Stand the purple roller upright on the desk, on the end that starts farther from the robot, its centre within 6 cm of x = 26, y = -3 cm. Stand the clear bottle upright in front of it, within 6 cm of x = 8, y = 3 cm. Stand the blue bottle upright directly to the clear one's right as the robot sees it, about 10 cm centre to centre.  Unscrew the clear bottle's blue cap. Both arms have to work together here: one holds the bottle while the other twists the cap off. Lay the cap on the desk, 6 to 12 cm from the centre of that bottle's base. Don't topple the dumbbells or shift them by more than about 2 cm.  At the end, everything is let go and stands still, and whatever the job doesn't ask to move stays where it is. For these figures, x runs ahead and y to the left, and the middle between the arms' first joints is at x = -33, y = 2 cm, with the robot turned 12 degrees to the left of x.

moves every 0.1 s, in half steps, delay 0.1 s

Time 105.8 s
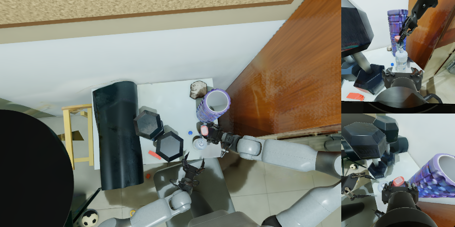C581 R549808273451581532540488591054e654690229 L536829245533554577592500460089e429777155

R576524445486526511490e607580407
R551546457487518510490
R536566467491512508490
R523574479493508504490
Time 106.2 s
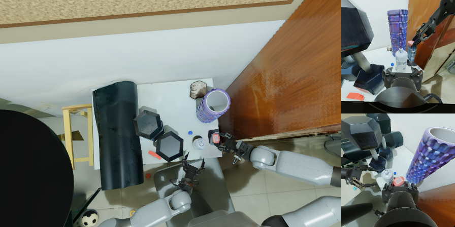C581 R561817265451581532551497586054e669701219 L536829245533554577592500460089e429777155

R514578485494506501490
R505558492
R505540492
R501516497e497510507
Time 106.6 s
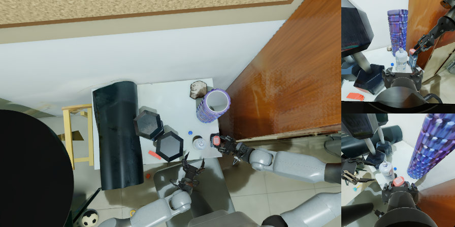C581 R563829262451582531553499585054e667705222 L536829245533554577592500460089e429777155

R498504501
hold
hold
hold
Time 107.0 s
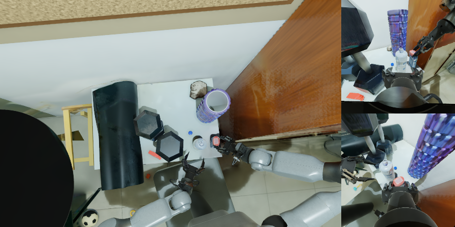C581 R563829262451582531552499585054e667706223 L536829245533554577592500460089e429777155

R501498502501502502520
R501498502501502502520
R500500500498500501518
R499500498498500501506
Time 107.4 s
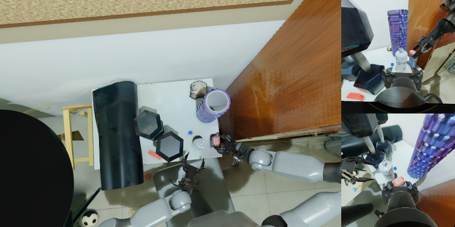C581 R563829263451581531553500585072e667706222 L536829245533554577592500460089e429777155

hold
hold
hold
hold
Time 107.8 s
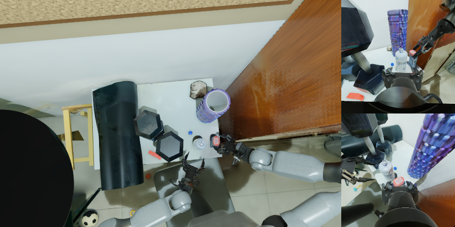C581 R563829263451581531553500585073e668706222 L536829245533554577592500460089e429777155

hold
R502496496
R504492495
R511476491
R517460490
R501446495
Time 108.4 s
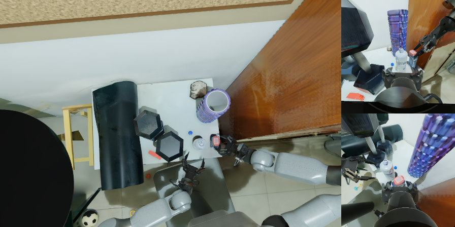C581 R566826260451582530552500585073e671707217 L536829245533554577592500460089e429777155

R485438502
R468436505
R459436509
R466448506
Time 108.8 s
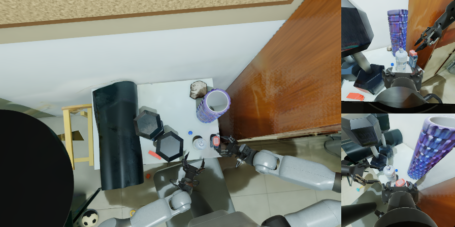C581 R561814261450581531554501584073e674706211 L536829245533554577592500460089e429777155

R481466500
R493480500
R497484502e490472506
R498492501e488474507
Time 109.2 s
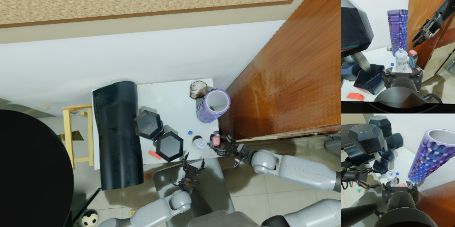C581 R558809261450581531554501584073e673703213 L536829245533554577592500460089e429777155

hold
hold
hold
hold
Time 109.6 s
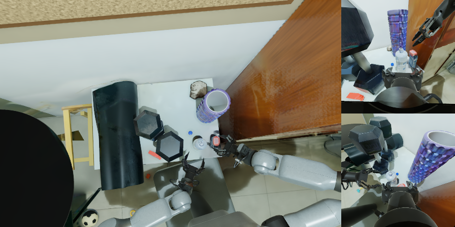C581 R559809261450581531553500585073e672700213 L536829245533554577592500460089e429777155

hold
hold
hold
hold
